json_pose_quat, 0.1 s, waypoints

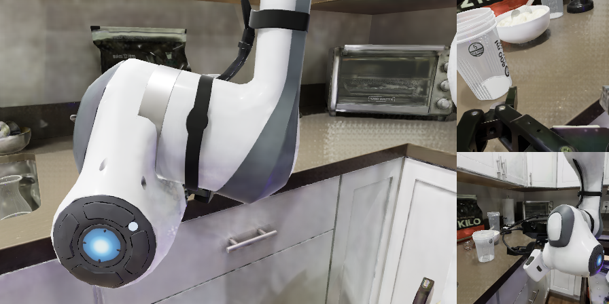R 447 105 58, 85 -46 -24, -51 -83 -22, 88. Camera -47 286 268, 82 -49 -31, -51 -86 0
{"arm": {"position": [0.447, 0.105, 0.058], "rotation": [0.082, 0.738, -0.277, 0.610], "gripper": 0.088}}

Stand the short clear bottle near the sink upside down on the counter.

{"arm": {"position": [0.465, 0.124, 0.056], "rotation": [0.065, 0.734, -0.160, 0.657]}}
